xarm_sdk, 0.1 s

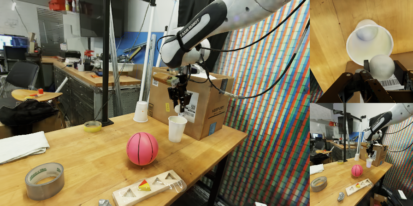R 567 -246 157, -4 -17 -98, 98 -20 0, 39. Camera 139 362 404, 66 -69 -30, -69 -71 10
arm.set_servo_cartesian([566.8, -246.4, 157.1, -179.9, 10.0, 78.6])
arm.set_gripper_position(402)

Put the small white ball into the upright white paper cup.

arm.set_servo_cartesian([565.0, -244.7, 156.1, -179.9, 10.0, 78.6])
